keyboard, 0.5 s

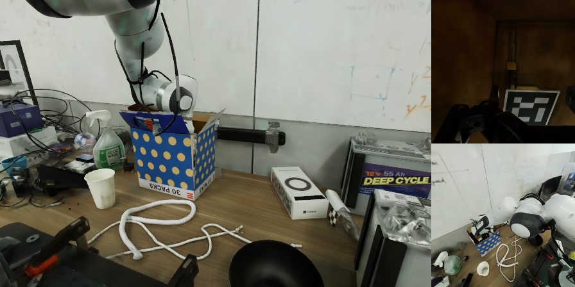R -186 396 786, -28 95 -11, 35 21 91, 73. Camera 451, -1 35 94, 100 2 0

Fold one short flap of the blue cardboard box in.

> r3
